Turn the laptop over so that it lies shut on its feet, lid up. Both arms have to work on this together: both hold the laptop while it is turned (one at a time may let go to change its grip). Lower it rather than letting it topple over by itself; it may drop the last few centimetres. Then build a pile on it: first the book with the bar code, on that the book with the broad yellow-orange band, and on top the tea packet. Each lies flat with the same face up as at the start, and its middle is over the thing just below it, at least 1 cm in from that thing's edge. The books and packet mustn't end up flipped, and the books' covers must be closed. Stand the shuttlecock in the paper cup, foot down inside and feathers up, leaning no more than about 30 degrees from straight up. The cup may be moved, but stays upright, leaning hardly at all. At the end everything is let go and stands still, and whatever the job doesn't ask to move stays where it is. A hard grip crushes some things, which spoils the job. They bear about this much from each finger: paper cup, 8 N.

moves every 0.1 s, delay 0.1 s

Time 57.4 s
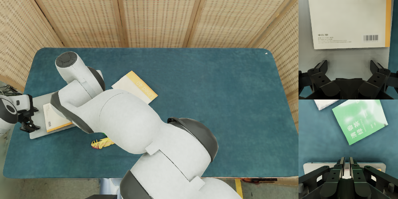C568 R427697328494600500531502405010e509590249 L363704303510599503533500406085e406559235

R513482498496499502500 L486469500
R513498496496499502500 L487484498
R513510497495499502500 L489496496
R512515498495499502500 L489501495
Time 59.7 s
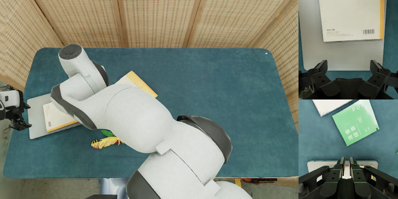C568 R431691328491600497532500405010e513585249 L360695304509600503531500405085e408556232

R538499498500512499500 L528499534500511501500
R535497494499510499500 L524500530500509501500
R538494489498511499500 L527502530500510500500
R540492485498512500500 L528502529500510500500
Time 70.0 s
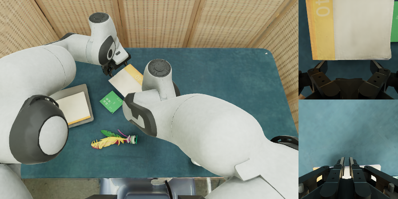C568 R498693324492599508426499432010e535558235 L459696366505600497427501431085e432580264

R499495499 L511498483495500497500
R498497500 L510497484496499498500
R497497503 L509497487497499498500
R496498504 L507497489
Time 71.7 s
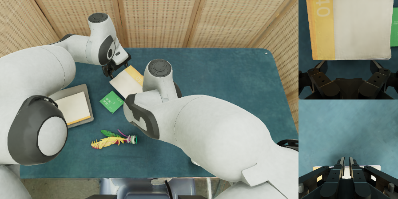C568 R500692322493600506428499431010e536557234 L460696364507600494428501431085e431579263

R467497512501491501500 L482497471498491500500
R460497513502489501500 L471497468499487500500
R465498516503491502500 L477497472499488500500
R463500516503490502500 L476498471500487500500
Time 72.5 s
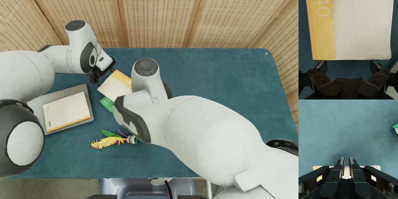C568 R488690320493600504442499419010e534557233 L442695354509599494440501420085e425571256

R455504516502487502500 L472498470500484501500
R453504515502487502500 L471497469500484501500
R452505515502486502500 L471497469500484501500
R453505514502487502500 L474497471500485500500
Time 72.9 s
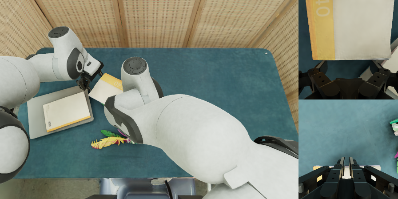C568 R480689319493600503453499412010e532559235 L430695347510599495452500412085e422567252

R451505514502487502500 L473497470500484500500
R449505514501486502500 L473497470500484500500
R450506514501487502500 L475497472500485501500
R448506513501486503500 L474497472500484501500
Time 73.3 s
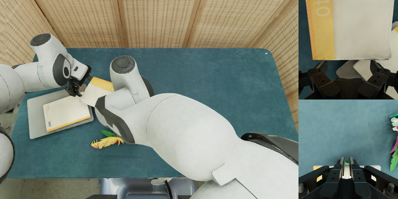C568 R472689319493600502465499406010e529561236 L418695340511599496464500407085e419563247

R446506513501486503500 L474497472500484501500
R447507512501487503500 L476497474501485501500
R444507511501486503500 L475497473501484501500
R442507511501486503500 L474497473501484501500
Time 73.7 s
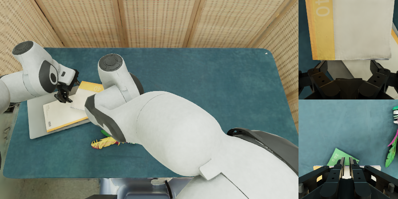C568 R462688320492600501479499402010e526564238 L406695333511599497478500403085e417561243

R444507510501486503500 L477496474500485501500
R441507509500486503500 L476496474500484501500
R440508509500485503500 L475496475501484501500
R441508508500486503500 L477496477501485501500
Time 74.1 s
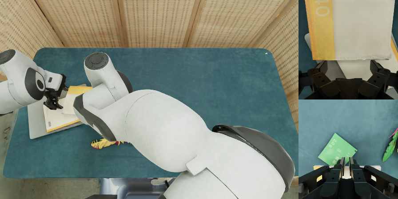C568 R452688320492600500493500400010e523567240 L395695325511599498492499400085e415558239

R438509507500486503500 L476496476501484501500
R436510506500485503500 L475496476501484501500
R438510506499486503500 L477495478501484501500
R436514505499485504500 L476499478501484501500
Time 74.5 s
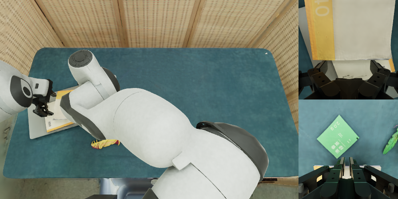C568 R441687321493600500508500400010e518573242 L383695317511599500507499400085e413557235

R434518505499485504500 L476502478501483501500
R439520504499486504500 L480503482501485501500
R446529505498487504500 L488512485501485501500
R453537506498487504500 L495520489501486501500
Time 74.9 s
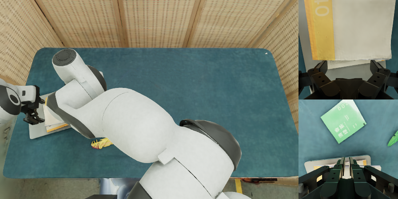C568 R429688321493600499522500403010e513580245 L373696309511599502522499402085e410556233

R464539506498491504500 L502523495501490501500
R472538505498495504500 L504524501500494501500
R478533503498497504500 L504523505
R481528502499499504500 L503522506
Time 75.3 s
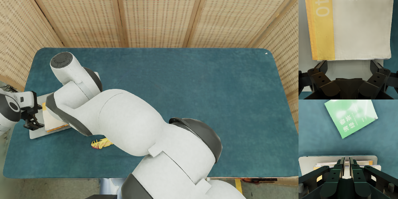C568 R425696323494600497531499405010e510588248 L370702305511599503531499405085e408557234

R483523502499499505500 L501518507
R484519503500500505500 L500515508
R484515503500500505500 L499510509
R485513503500500505500 L498509509
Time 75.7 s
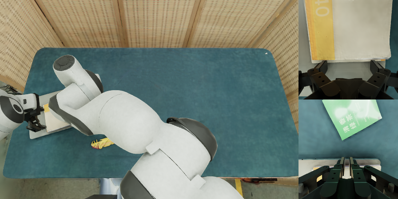C568 R425700323495600497532499405010e509591249 L371705304511599502532499405085e407559236

R486513503500500505500 L497510508
R486514503500500505500 L497510508
R488512504499500505500 L495509508
R491511504499500505500 L493508507
R493509504499500505500 L491506506
R495508504499500505500 L489504506
R497506504499501504500 L486502505
R500505503498501504500 L484500504
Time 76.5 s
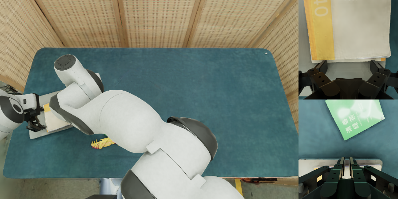C568 R425700325493600498532500405010e509591250 L371705304511599502532499405085e407559236

R502503502498500504500 L481498503
R505500502498500503500 L479495502
R509498502498500503500 L477492502
R512497501498500502500 L475489503
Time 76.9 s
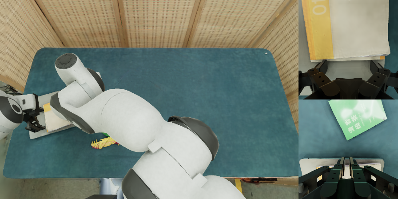C568 R425699326492600499532501405010e510591250 L370705303512599502532498405085e407559235

R515497500497500502500 L473486503
R518497499497500502500 L472483502
R519483497496500501500 L472468501
R519469496496500501500 L472454500
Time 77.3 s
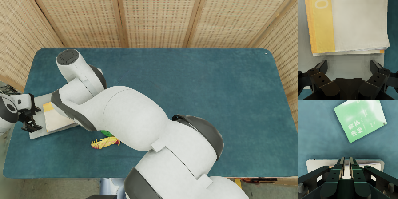C568 R427695328491600500532502405010e511588250 L367703303512599502532498405085e406558234

R515474494496500501500 L476459501502500503500
R512484491496500501500 L479469501502501503500
R510498489495500501500 L483483500501501503500
R509509488495500501500 L486493499
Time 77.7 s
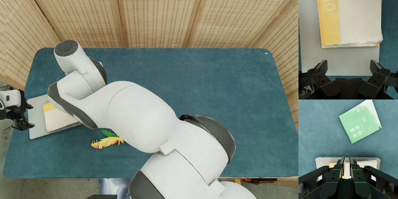C568 R429686330490600501531504405010e514584249 L364693303512599503533499406085e409555230

R509513490495500500500 L486497499
R508512491495500501500 L486498500
R506508494496500501500 L487498500
R503504497 L489498502
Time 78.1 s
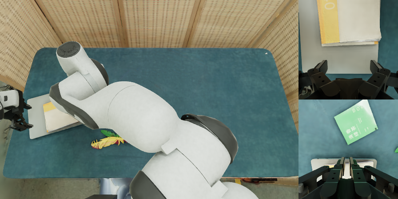C568 R431688328491600498532501405010e515583249 L363693302512599503533499405085e409555229

L493498503
L496499504
R498498500 L499500504
L501501502
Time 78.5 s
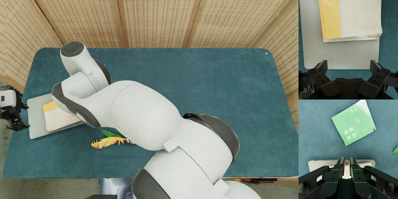C568 R432689327490599496532499405010e515583249 L360692302511599503532500405085e409555229

L501502501
L500502500
L499502500
L499502500
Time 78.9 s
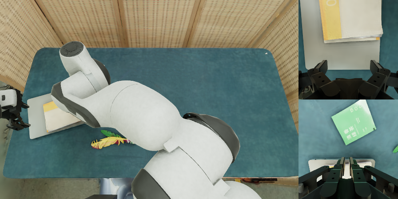C568 R431688327490599496532499405010e515583249 L360692303510599503531500405085e409555229

L500502500
hold
hold
hold
